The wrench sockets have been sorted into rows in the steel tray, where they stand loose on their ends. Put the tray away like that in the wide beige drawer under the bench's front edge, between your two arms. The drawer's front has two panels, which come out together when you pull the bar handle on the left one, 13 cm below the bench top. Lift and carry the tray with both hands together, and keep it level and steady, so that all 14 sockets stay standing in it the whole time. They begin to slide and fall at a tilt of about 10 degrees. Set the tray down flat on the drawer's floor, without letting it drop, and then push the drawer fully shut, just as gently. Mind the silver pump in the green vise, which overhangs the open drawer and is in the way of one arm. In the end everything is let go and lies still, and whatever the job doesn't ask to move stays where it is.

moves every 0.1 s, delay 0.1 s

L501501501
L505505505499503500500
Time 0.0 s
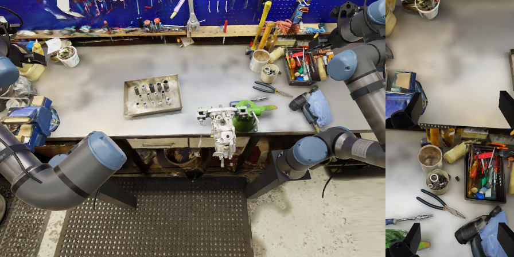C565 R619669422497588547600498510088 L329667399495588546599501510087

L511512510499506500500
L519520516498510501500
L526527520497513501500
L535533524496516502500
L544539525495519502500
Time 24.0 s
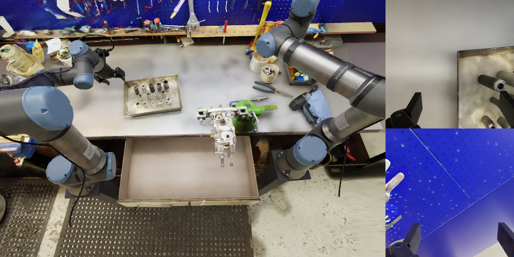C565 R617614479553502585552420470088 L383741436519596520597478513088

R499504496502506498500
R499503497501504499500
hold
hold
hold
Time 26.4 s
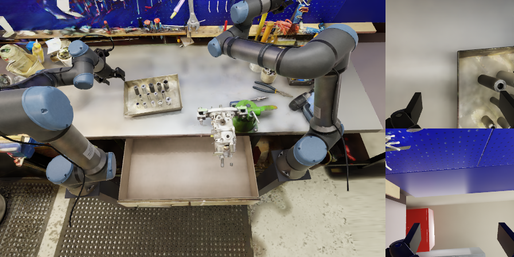C565 R605648486589500546503400493088 L383741436519596520597478513088

R494510477506506508500
R490518470506507511500
R487525463506509514500
R483535458506509517500
R477547455506510520500
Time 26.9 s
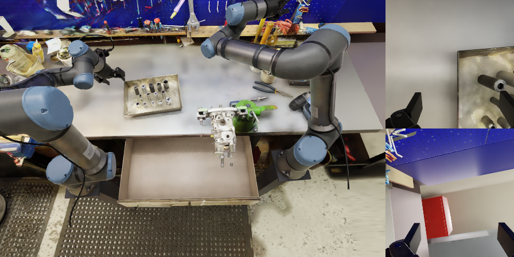C565 R600656472593512536520404481088 L383741436519596520597478513088

R470559455505509524500
R460570455503509528500
R449580456500506531500
R436587458498504533500
R424590460496501535500
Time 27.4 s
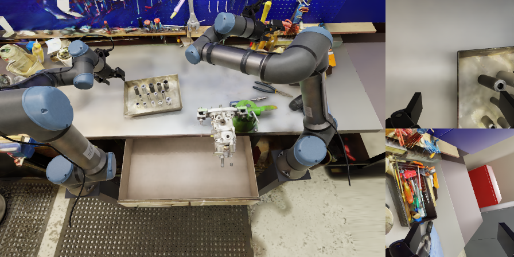C565 R581687452582550526556422472088 L383741436519596520597478513088

R411590463494499537500
R399586464493496538500
R390580465492493537500
R384570464491490536500
R383559464491487534500
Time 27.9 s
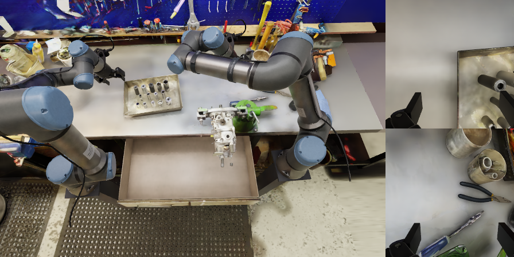C565 R535725437539589523592465483088 L383741436519596520597478513088

R386546464492486533500
R392535463493486530500
R402525465493486527500
R415517467494487522500
R431511472496489518500
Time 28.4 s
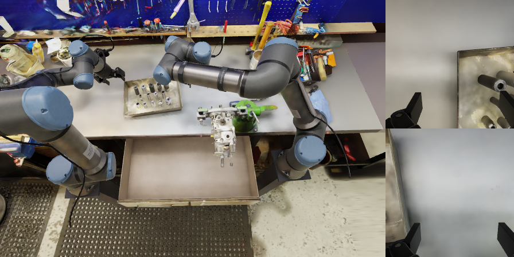C565 R487739422489598516599510506088 L383741436519596520597478513088

R449507478497491513500
R469504486498494508500
R487502494499497503500
R497502498
hold
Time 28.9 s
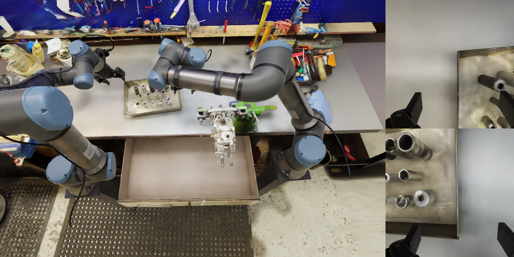C565 R473741417476596513597522513088 L383741436519596520597478513088

hold
hold
hold
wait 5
R499505500500500500460 L502506501500500500460
R497511501500500500460 L503512502500500500460
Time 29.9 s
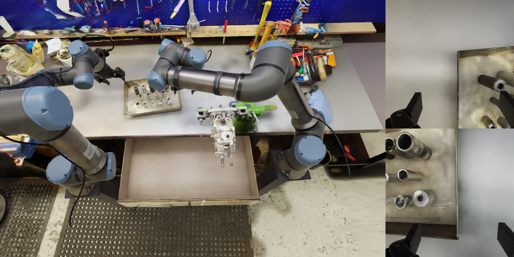C565 R473741417476596513597522513087 L383741436519596520597478513087

R496516502500500500460 L505517503499500500460
R496516502500500500460 L505518502499500500460
R497516502500500500471 L505517503499500500472
R497516502500500500480 L504517503500500500477
R497516503 L505517503500500500492
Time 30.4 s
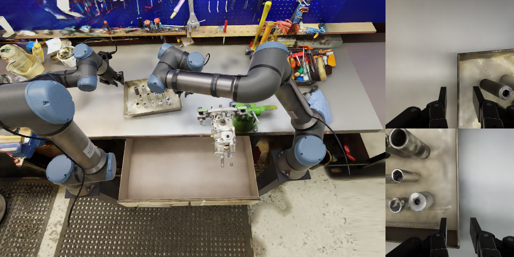C565 R472748417476596513597522513027 L384747437519596520597478513029

R497515503 L505517502
R499511503 L504512501
R499510502 L503512501
R499510502 L503511502
R498512502 L503514502
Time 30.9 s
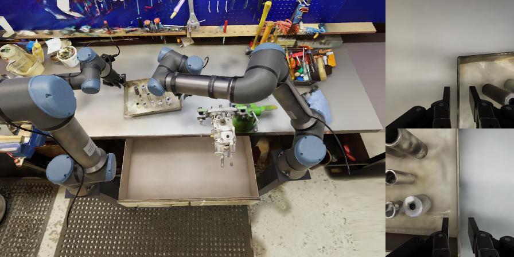C565 R471754418476596513597522514025 L386754438519596520597478513024

R498511502 L503512501
R498509502 L503511501
R498508502 L503510501
R498507502 L503509501
R498506502 L502508501
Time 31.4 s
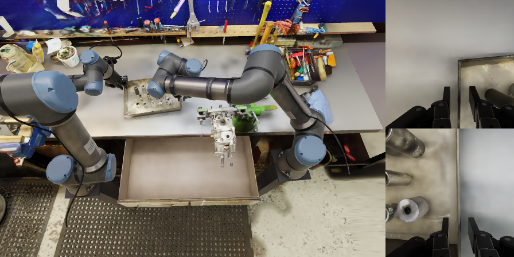C565 R470758418476596513597522514025 L387758439519596520597478513024

R498506502 L502507500
R499505502 L502507500
R499504502 L502507500
R499503502 L502507500
R499504502 L502506500
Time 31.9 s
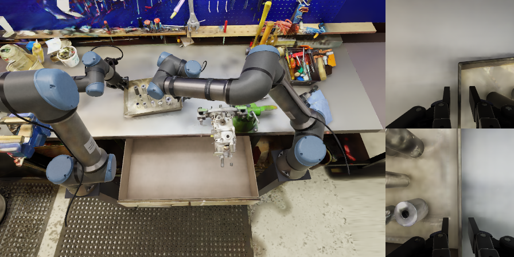C565 R469761419476596513597522514025 L387760440519596520597478513024

R499504502 L502505500
R499503502 L501504500
R499502502 L501504500
R500502502 L501504500
R499502502 L502504500
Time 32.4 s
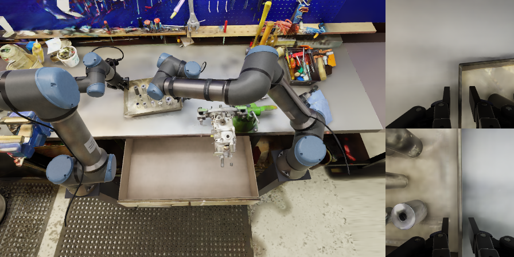C565 R469762419476596513597522514025 L388762440519596520597478513024

R500502501 L502504500
R500503501 L502504500
R500502501 L501504500
R499502501 L501504500
R499502501 L501504500
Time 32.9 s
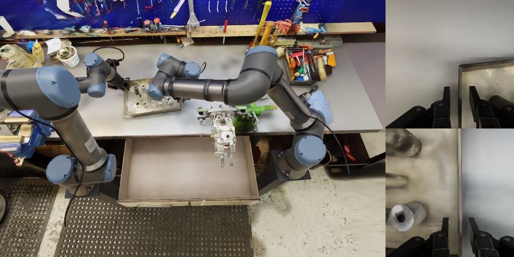C565 R468764419476596513597522514025 L388763440519596520597478513024

R499502502 L501504500
R499502502 L502504500
R499501501 L501503500
L501502499
hold
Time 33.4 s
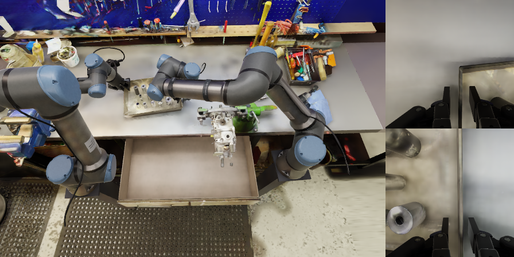C565 R468764419476596513597522514025 L388764440519596520597478513024

hold
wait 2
R500500501500500500476 L499501500500500500476
R500500501500500500476 L498502500500500500476
R500500501500500500477 L498501499500500500476
R500501500500500500494 L499501499500500500493
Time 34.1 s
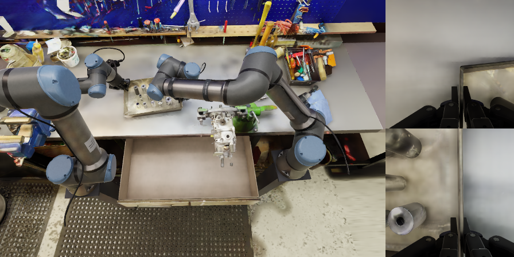C565 R468764419476596513597522513004 L388764440519596520597478513004

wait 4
R501499500 L499499500
R501497500 L499497500
R501491500 L499491500
R501485500 L499485500
R500480500 L499481502
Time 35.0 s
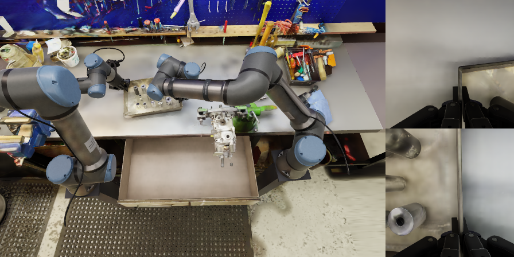C565 R468763419476596512597522513004 L388762440519596519597478513004

R500481500 L499483502
R500484496 L498485499
R499485491 L498486495500501500496
R499485487500501500497 L498486492
R498485486 L498487492
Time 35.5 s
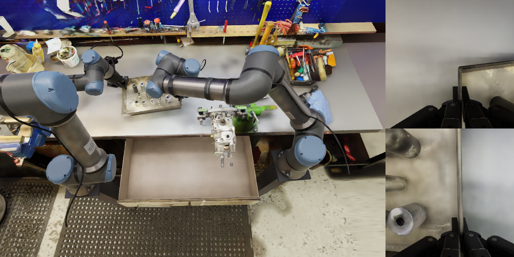C565 R468757418476596513597522513004 L388757438519596519597478513004

R499485487500502500497 L498488492501501500496
R498486487 L498488492
R498486487 L498488491
R498486487500501500497 L498487491
R498488490 L498490494500501500496
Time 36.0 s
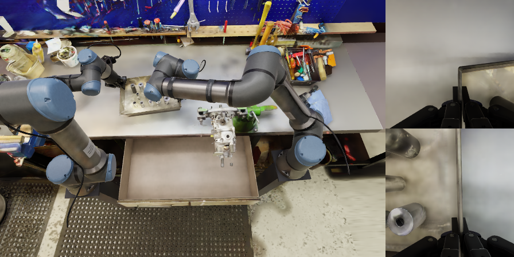C565 R467752413477596513597522511004 L388752434520596519597478511004

R499492494 L498494498
R500496498 L499498501
R500496499 L499498502
R499497499 L498498502
R500497499 L498499501
R500497499 L498499501
R500497499 L499499501
R499497499 L498498502
R499497499 L498498502
R500497499 L498499502
R500497499 L499499501
R500497499 L499499501
R500497499 L499499501
R500497499 L499499501
R499493494 L498495498
R498489490500501501497 L498491495
R497486486 L497488492500501500496
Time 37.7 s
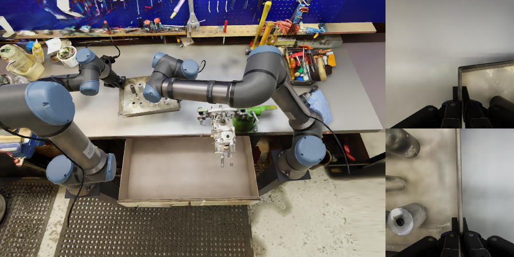C565 R467750410477596513597522510004 L387749432520596519597478510004

R497486486 L497488492
R497486486500501500497 L497488492
R497486486 L498488492501501501496
R497486486500502500497 L498488492
R497486486 L498488491500502500496
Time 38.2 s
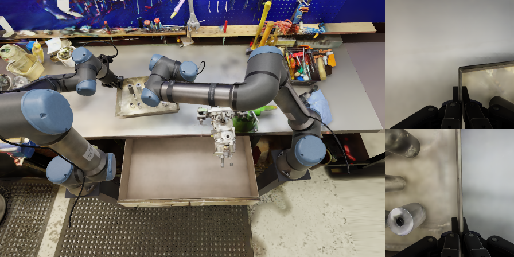C565 R465745404477596514597522508004 L387744428520596519597478508004

R498488489 L498491494
R497489489 L498492494
R497488489500501500497 L498490495501501500496
R496486486 L498488492
R497486486500502501497 L498488492
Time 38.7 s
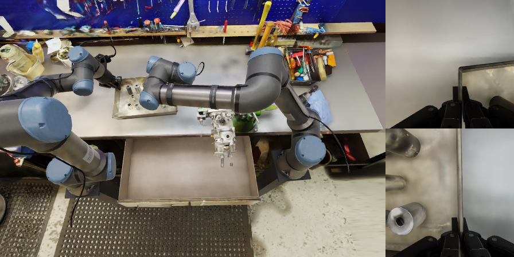C565 R464741399478597514598521506004 L386740425521596518597478506004

R496486486 L498489491500501500496
R496486485500502501497 L498489492
R496487486 L497489491500502500496
R496486486500502500497 L498489492
R497489490 L498492494
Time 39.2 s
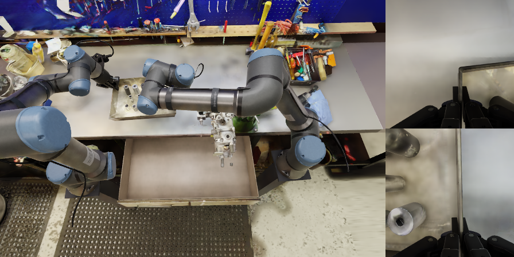C565 R463737393478596515598521504004 L385736421521596517597478504004

R497489489 L499492494500501501496
R497489488500501501497 L499492493
R497486485 L499489491500502500496
R497486485500502501497 L499489492
R496486485 L499489492501502500496
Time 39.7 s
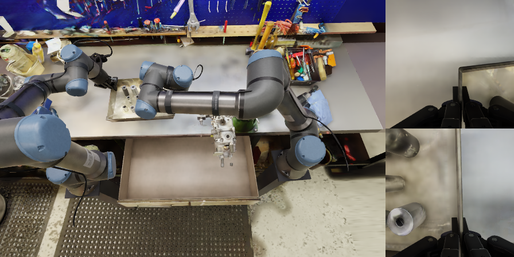C565 R462733388479597515598521502004 L385732418522596517597478502004

R496487485500502501497 L498490492
R496487485 L498489491501502500496
R497487485500502501497 L499490490
R498489489 L499492494
R498490489 L500493494500501500496
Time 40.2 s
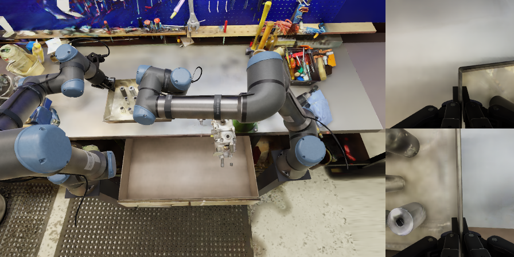C565 R461729382479597516598521499004 L384728414522596517598478500004

R498489488500501501497 L500493493500502500496
R498488484 L501490491
R498488484500502501497 L501490492500502500496
R498488484 L501491491
R498488484500502501497 L501491491500502500496
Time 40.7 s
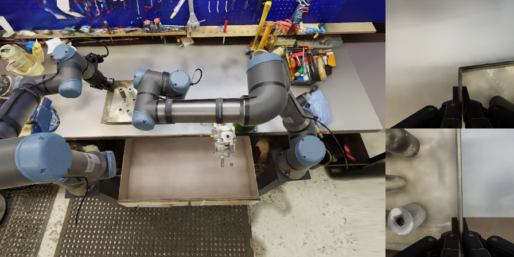C565 R460726377479597516598521497004 L385725410522596516597478497004

R498488484500502501497 L501490491501502500496
R498488483 L501491491
R498490488500502500497 L501494494
R499491488 L501495493500501500496
R500492487500502501497 L502495492500502500496
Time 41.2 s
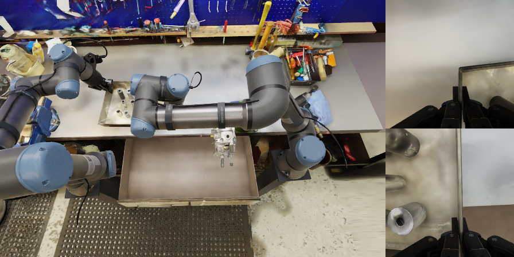C565 R460722371480597517598521494004 L385722407523596516597478495004

R500494483 L503494489500503500496
R500492483500502501497 L504494490
R500492483500502500497 L504495490500502500496
R500491483500503500497 L504495490500502500496
R500491482 L504495490500503500496
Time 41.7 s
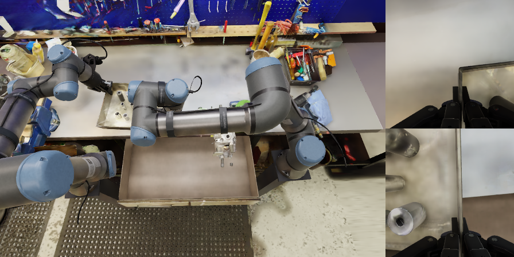C565 R460721364481597518597521491004 L386720402523596515597478491004

R500491482500502501497 L504494490
R500493488 L503496493
R501496488500502501497 L504498493500502500496
R501497487500502501497 L504500493
R501497482500503501497 L506500490500503500496
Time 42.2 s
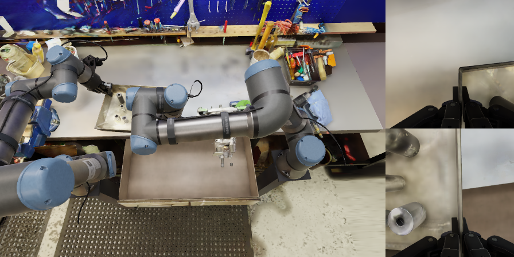C565 R460719359481596518597521488004 L388718399523596514597478489004

R501497482 L505500490500503500496
R501497482500503501497 L506500490500504500496
R501498482 L506500490500503500496
R501498482500503501497 L506500491500503500496
R502497483500502500497 L506500490
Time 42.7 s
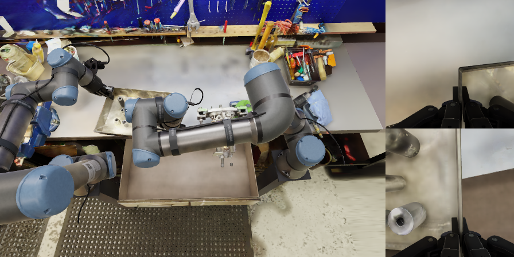C565 R460720351481596519596522484004 L390719394524596513596478484004

R502499484500503500497 L506502491500503500496
R502502484 L506505491
R502505484500503501497 L507507491500503500496
R502505483 L507507491
R502505483499503501497 L507506491501503500496
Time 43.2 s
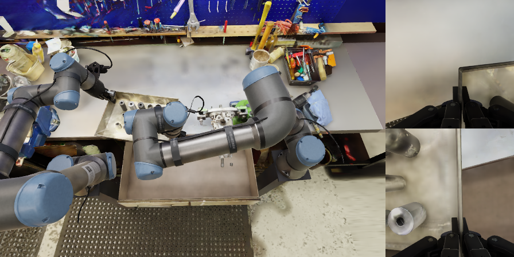C565 R461722344482596520596522480004 L393721390524596512596478480004

R502504484 L507506491501503500496
R502504484499503501497 L507506491500503500496
R502504485 L507506491
R502504485500503501497 L507507492500502500496
R502505485 L507507492501503500496
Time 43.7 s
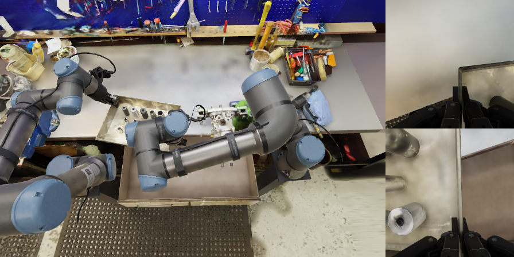C565 R462725338483596520595522477004 L395724386525596511595478477004

R502506484500503501497 L508508492500503500496
R502507485 L508508492500503500496
R502507485500503500497 L509508492
R502507485 L508509492500503500496
R503507485500503500497 L508509492
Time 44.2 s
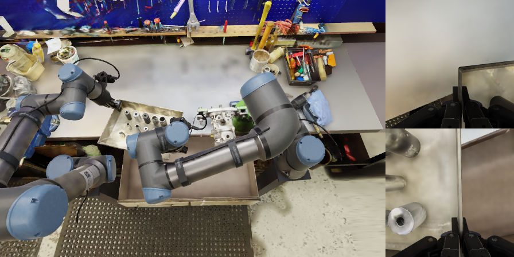C565 R463728332484596521594522473004 L398727383525596510594479473004

R503507485 L508509492500503499496
R502505489500502501497 L506506494
R501505488500502501497 L507504495500503500496
R502504487500503501497 L508504495500503500496
R502505484500504500497 L510506493500504500496
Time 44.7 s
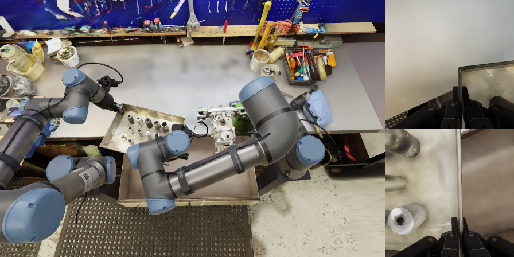C565 R465731326484596522593522469004 L402731380526596509592478469004

R503505484500504500497 L510506492500503500496
R503505484500504500497 L511505492501504500496
R503505484500503501497 L511505492500504500496
R502505484500503501497 L511506493500504500496
R502505484500503500497 L511506493500503500496
